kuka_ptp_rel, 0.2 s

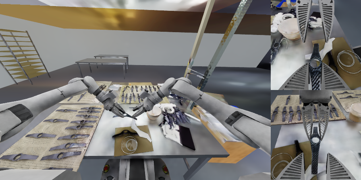R joints -26 -46 -45 -114 21 -53 61, 338 27 155, 5 67 -74, 100 -8 0, 58. L joints 25 59 47 -96 -22 20 -77, 344 111 134, -5 -66 -75, -100 8 0, 31. Base. Camera -120 25 613, 87 -1 -49, 1 -100 3

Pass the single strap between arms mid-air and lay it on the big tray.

R: PTP_REL {A1 0.02, A2 -0.02, A3 0.00, A4 0.00, A5 0.06, A6 0.00, A7 -0.04}
R: GRIP(57.9)
L: GRIP(20.2)
SET_base({forward 0.0, left 0.0, turn_left 1.11})
